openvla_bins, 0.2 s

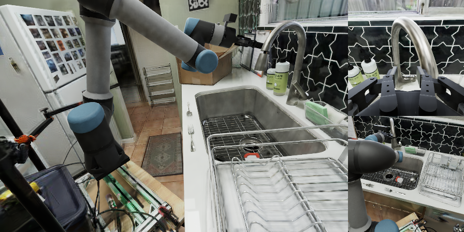R 339 -288 696, 98 20 8, -2 46 -89, 34. Camera 429, -17 -88 -45

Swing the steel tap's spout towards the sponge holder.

131 132 120 128 126 127 103
